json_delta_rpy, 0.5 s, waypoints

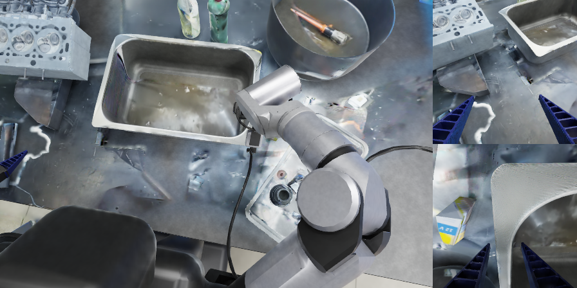R 475 -217 118, 14 0 -99, -5 100 0, 50. L 251 420 217, 77 -30 -57, -37 -93 -2, 103. Camera 182 -169 874, 24 6 -97, 17 -98 -2

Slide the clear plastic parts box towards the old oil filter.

{"right": {"position": {"x": -21.9, "y": -1.5, "z": 72.3}, "rotation": {"roll": -0.2, "pitch": 0.0, "yaw": 0.1}}}
